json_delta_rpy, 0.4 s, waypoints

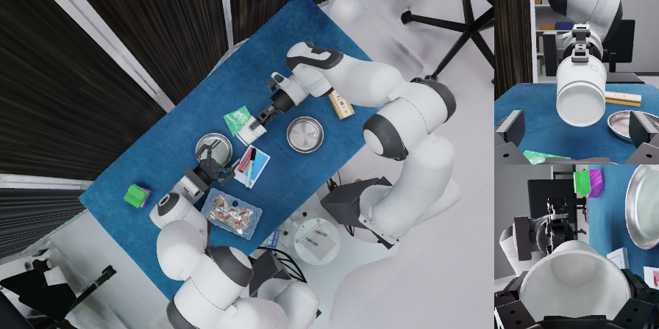R 492 -80 151, -1 99 -17, 0 -17 -99, 72. L 490 34 153, 6 -100 -3, -100 -6 -1, 85. Camera 312 105 1496, 8 -6 -99, -67 -74 0

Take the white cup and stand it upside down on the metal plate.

{"right": {"position": {"x": -50.1, "y": -63.5, "z": 3.4}, "rotation": {"roll": -30.1, "pitch": -1.9, "yaw": 2.9}}, "left": {"position": {"x": 51.4, "y": -0.5, "z": -24.4}, "rotation": {"roll": 27.9, "pitch": -0.9, "yaw": -8.5}, "grip": 0.53}}
